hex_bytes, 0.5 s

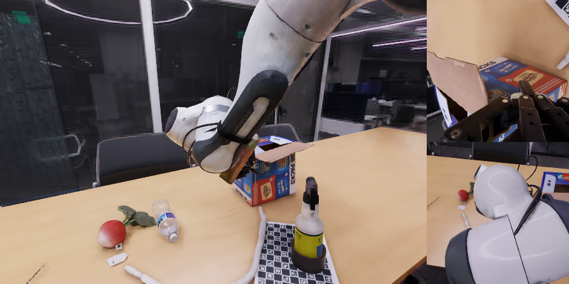R 133 300 639, 70 59 40, -55 80 -22, 0. Camera 501, -1 29 96, 100 2 0

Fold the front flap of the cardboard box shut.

7235437EA81380080AFFF
